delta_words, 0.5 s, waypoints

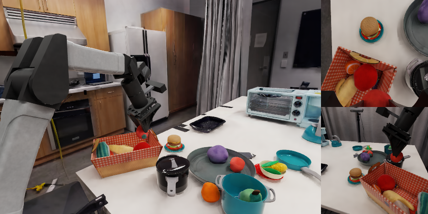R -82 246 600, 29 89 36, 65 10 -76, 39. Camera 423, -1 26 96, 100 4 0

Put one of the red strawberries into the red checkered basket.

R left 91 down 51 away 16 tipnear 3 cw 5 tipright 7 close 39
